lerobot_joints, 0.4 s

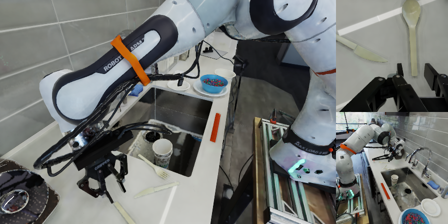R joints 12 51 22 -81 7 109 46, 501 389 218, -50 18 -85, 35 94 -1, 37. Camera 302 552 685, 28 -75 -60, -92 -39 6
{"j1.pos": 12.4, "j2.pos": 51.4, "j3.pos": 22.0, "j4.pos": -80.8, "j5.pos": 6.8, "j6.pos": 108.6, "j7.pos": 46.4, "grip.pos": 42}

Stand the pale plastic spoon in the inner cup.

{"j1.pos": 12.1, "j2.pos": 53.4, "j3.pos": 22.8, "j4.pos": -77.4, "j5.pos": 8.9, "j6.pos": 105.7, "j7.pos": 46.1, "grip.pos": 41}
